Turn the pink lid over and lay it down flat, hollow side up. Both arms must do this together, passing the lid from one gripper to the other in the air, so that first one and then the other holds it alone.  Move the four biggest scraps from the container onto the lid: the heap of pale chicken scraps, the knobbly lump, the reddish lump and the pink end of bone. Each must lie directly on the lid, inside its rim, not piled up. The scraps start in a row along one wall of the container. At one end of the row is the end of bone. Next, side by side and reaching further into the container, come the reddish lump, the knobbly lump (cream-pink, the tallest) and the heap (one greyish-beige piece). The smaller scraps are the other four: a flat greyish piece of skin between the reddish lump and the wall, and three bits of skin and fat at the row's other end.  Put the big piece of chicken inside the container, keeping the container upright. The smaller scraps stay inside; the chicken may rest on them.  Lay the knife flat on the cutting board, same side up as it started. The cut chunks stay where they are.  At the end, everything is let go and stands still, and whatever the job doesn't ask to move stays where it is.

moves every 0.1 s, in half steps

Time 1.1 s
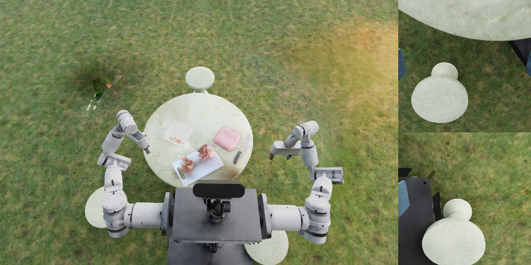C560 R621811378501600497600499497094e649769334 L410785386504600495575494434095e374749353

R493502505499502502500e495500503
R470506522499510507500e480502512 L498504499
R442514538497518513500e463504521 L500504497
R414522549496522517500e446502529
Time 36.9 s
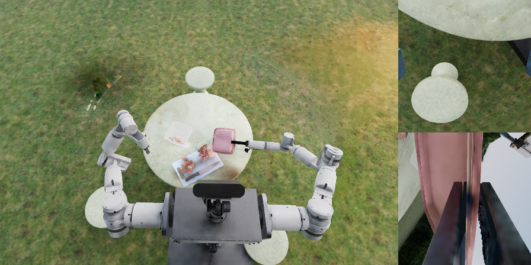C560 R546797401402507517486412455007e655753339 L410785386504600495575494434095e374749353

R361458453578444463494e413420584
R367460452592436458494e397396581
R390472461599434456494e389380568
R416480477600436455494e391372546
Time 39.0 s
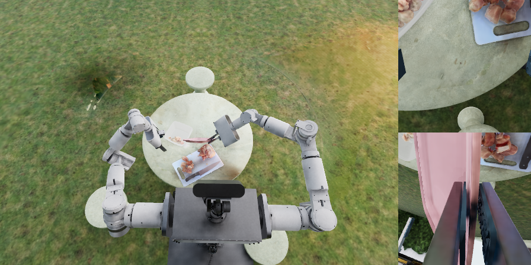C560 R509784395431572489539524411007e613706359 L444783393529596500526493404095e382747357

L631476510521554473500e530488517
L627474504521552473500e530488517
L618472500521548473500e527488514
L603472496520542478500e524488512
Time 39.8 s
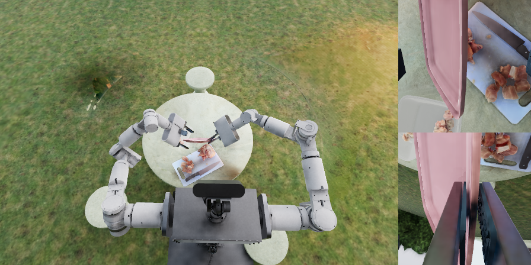C560 R509784395431572489539524411007e613706359 L482774393555584500473517405095e390743362

hold
hold
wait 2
L509516502499502502500e509506502
L526548503499504502500e521524499
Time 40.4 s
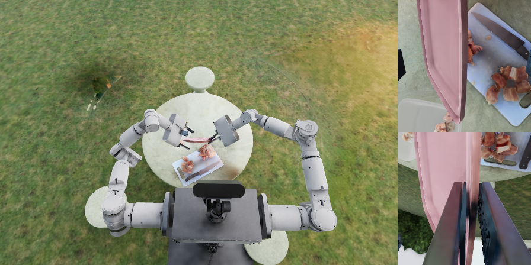C560 R509784395431572489539524411007e613706359 L483775393555584499472517406095e391743362

L530554501e521530496
L513528500e510516498
L503506500
hold
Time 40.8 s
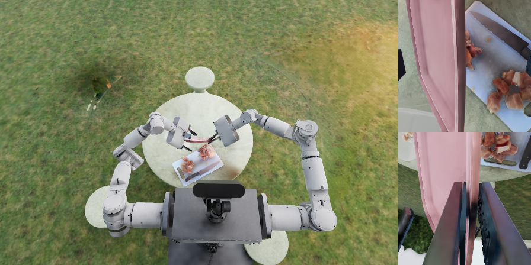C560 R509784395431572489539524411007e613706359 L487782393554584498471516406095e394747362

hold
hold
L500500500502502501460
L500500500502502501460
L500500500500500500460
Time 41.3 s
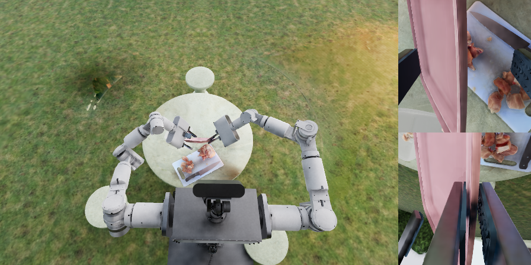C560 R509784395431572489539524411007e613706359 L487782393554584498470517406064e394747362

L499502502500500500460
L500500500500500500460
L500500500500500500460
L500500500500500500469
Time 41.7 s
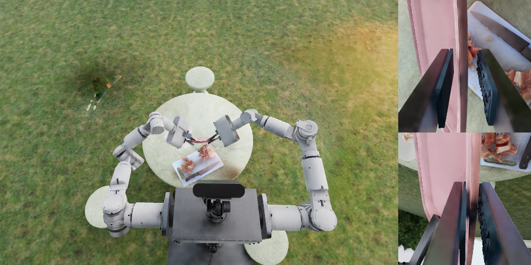C560 R509784395431572489539524411007e613706359 L487782393554584498470517406013e394747362

L500500500500500500482
L500500500500500500493
L500500500500500500493
L500500500500500500493
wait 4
R500500500500500500540
R500500500500500500540
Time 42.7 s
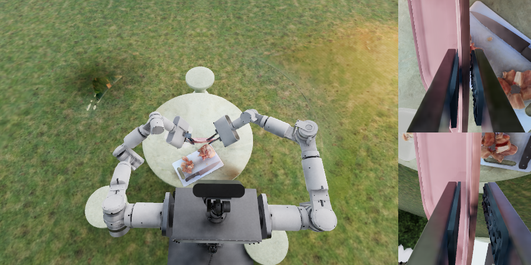C560 R509784395431572489539524411022e613706359 L487782393554584498470517406007e394747362

R500500500500500500535
R500500500500500500521
R500500500500500500508
hold
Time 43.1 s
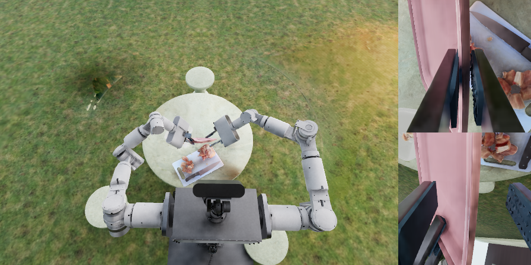C560 R509784395431572489539524411051e614705359 L487782393554584498470517406007e394747362

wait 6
R517492504e515492497
R564472510501502498500e550474492
R621448512501502496500e592456478
R657424505e617446463
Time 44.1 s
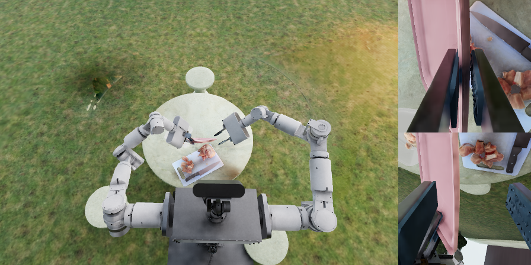C560 R527777396433573489540523411051e626700356 L487782393554584498470517406007e394747362

R676410495e633444445
R666410474e629452432
R648416462499502502500e616462426
R612434462499500504500e591476434
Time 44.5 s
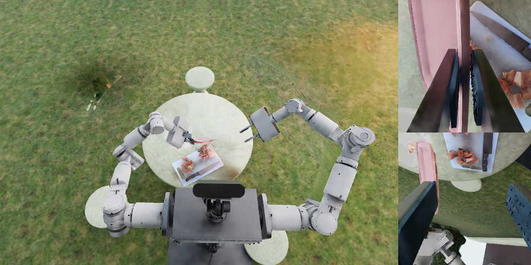C560 R560759389433573489540523411051e650690343 L487782393554584498470517406007e394747362

R565460473e552488457
R526484490e522494482
R506496499
hold
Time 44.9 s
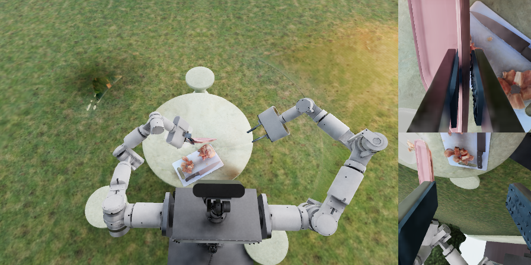C560 R566755387432572489540524411051e656689339 L487782393554584498470517406007e394747361

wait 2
L499504507502500497493e495506496
L494512526506498492493e486522489
L487524551511494486493e478542477
L469536577519490482493e465558464
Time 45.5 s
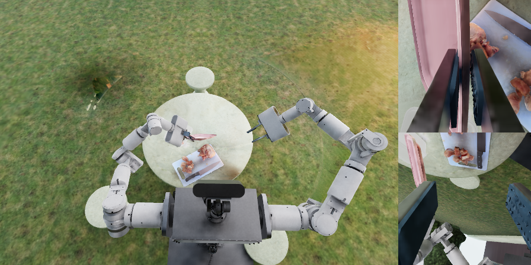C560 R566755387432572489539524411051e656689339 L485785401561579506474527407007e390753358

L447550596527488483493e455570451
L419564607534484486493e449574436
L387574609541480494493e445576425
L356582603543480504493e444570417
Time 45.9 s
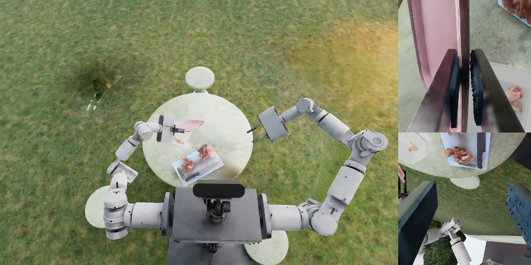C560 R566755387432572489539524411051e656689339 L469796422565569530487550414007e381767346

L334584590544482515493e445560412
L322582565542484524493e449550410
L318570549542484528493e452540410
L334558528533488532493e458528421
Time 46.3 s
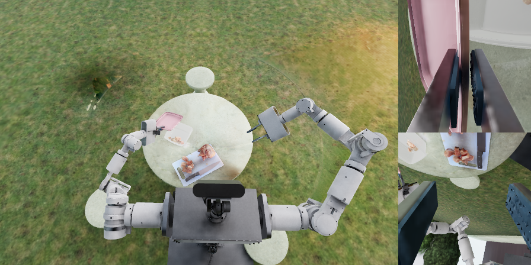C560 R566755387432572489539524411051e656689339 L428814439547562562484576436007e369779326

L358546512526494531493e467518435
L395528503520496523493e476510450
L436516500512496514493e485506470
L477508500503500505493e495502491
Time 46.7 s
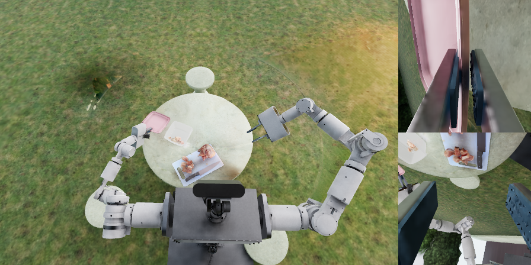C560 R566755387432572489539524411051e656689339 L409819440536560571474580446007e364781317

hold
hold
hold
hold
L500522500e507508498
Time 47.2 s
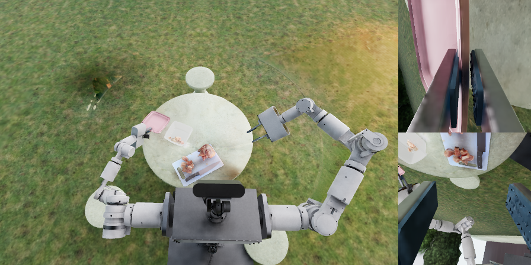C560 R566755387432572489539524411051e656689339 L408819441536560572473580447007e364781316

L500564500e516516493
L501574498e515516491
L502540497e508508496
L500508500
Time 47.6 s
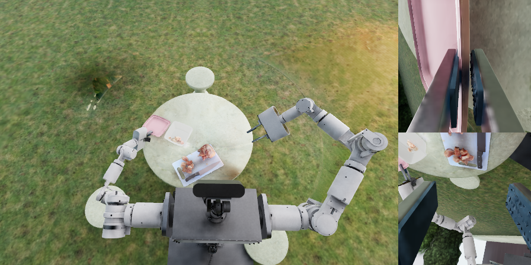C560 R566755387432572489539524411051e656689339 L407831440536560571473580446007e366784315

hold
hold
hold
L501508498500500500507
L500518500
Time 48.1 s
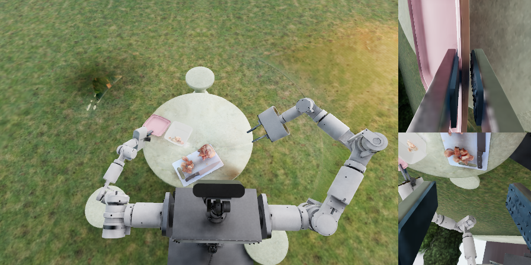C560 R566755387432572489539524411051e656689339 L408831441536560572473580447008e367784315

L500522500
L500520500
L500512500500500500514
L501504498500500500511
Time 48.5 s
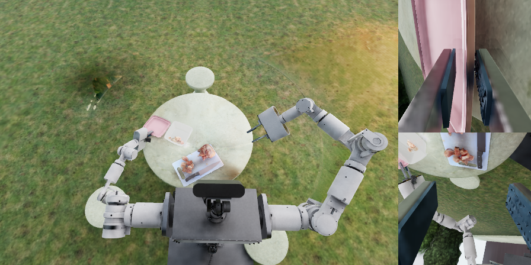C560 R566755387432572489539524411051e656689339 L407834441536559572473580447017e367784315

hold
hold
hold
hold
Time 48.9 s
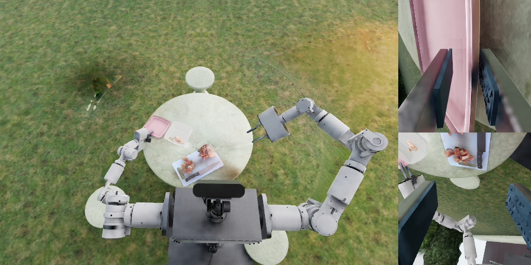C560 R566755387432572489539524411051e656689339 L407834441536560572473580447019e367784315

L495500491
L489500481
L492500478
L489500478
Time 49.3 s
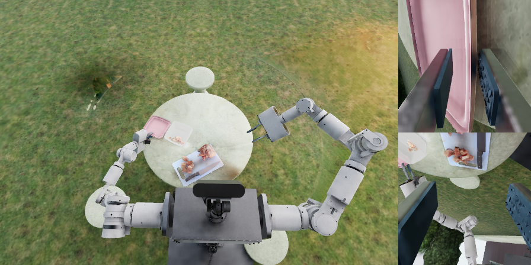C560 R566755387432572489539524411051e656689339 L407834437536559572473580447019e366785312

L489494481
L491488483
L493484484
L493482487
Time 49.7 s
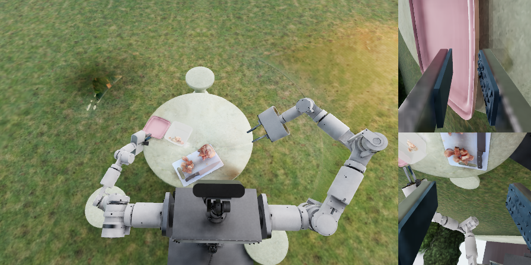C560 R566755387432572489539524411051e656689339 L405831434536559572474580447019e363784308

L493480489499500502506
L496482492499500502506
L497478495500500500520
L497478498500500500517
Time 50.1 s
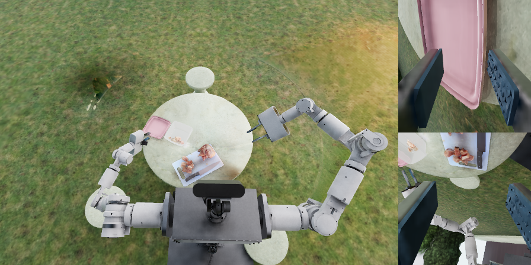C560 R566755387432572489539524411051e656689339 L404827432536560571473580446038e361783307

L498478499500500500534
L498476499500500500526
L498474499500500500540
L500476500500500500529
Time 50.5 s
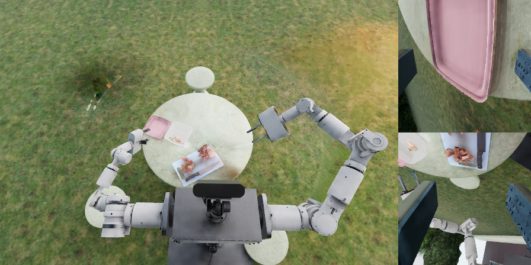C560 R566755387432572489539524411051e656689339 L404822431536560571473580446083e360782307

L499486502500500500517
hold
hold
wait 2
L503502500498498499500e504504501
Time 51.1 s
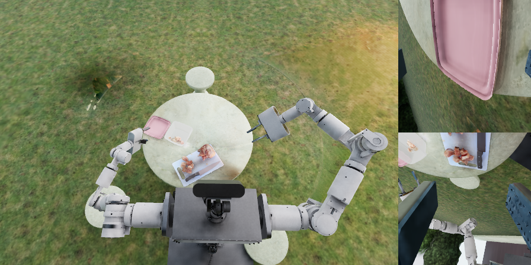C560 R566755387432572489539524411051e656689339 L404821431536560571473580446093e360781308

L510504503495494493500e509504507
L518504507489492488500e512504520
L527504508483488483500e519502533
L535502510478484480500e524500540
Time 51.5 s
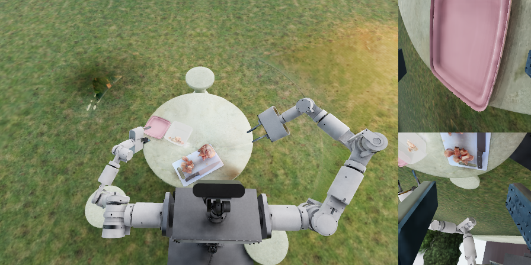C560 R566755387432572489539524411051e656689339 L408821433537564568487576436093e363782313

L545500511472482478500e530498549
L550496512470478476500e533494557
L555492511468476477500e537490560
L557486509466476478500e538486564
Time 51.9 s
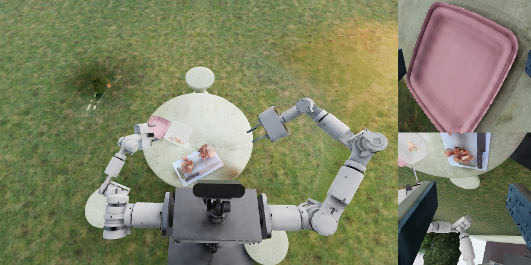C560 R566755387432572489539524411051e656689339 L419821435538573557512557419093e370780325

L558478508468474479500e541480564
L556474504468474482500e541476564
L556468501468474485500e543470565
L550464499470474489500e542468559
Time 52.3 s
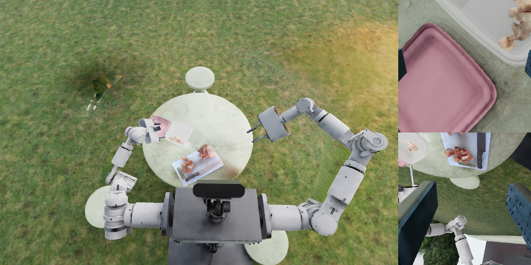C560 R566755387432572489539524411051e656689339 L431816435537581546537533413093e378775338

L542464498473476492500e540466555
L535464498477478494500e535466549
L531466497480480497500e532468541
L524470496486484499500e525472533
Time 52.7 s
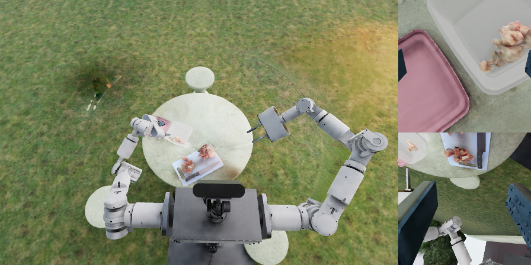C560 R566755387432572489539524411051e656689339 L438809434534586537552516416093e386768347

L515478497490488500500e518480522
L508488499494494501500e510488513
L503494500e503494505
hold
